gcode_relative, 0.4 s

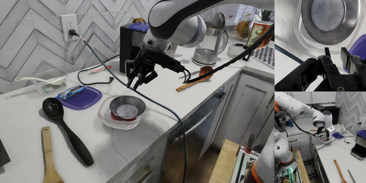R 511 19 115, 29 29 -91, 63 66 41, 25. Camera 159 509 468, 47 -70 -53, -81 -58 6

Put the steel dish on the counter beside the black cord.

G91 G1 X-28.2 Y-8.8 Z2.7 A1.7 B-1.2 C4.0 S24.8
